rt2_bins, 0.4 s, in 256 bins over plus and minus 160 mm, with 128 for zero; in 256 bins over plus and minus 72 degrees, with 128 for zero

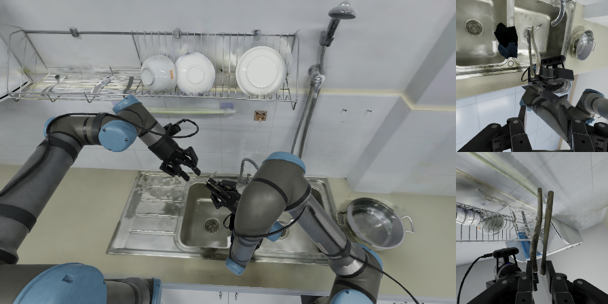R 390 58 424, 43 83 35, -34 51 -79, 21. L 363 111 511, -18 -58 -79, 10 -81 57, 47. Camera -104 -39 1162, 67 4 -75, 5 -100 0

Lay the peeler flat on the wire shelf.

0 128 128 128 128 128 128 255 170 121 84 108 137 142 143
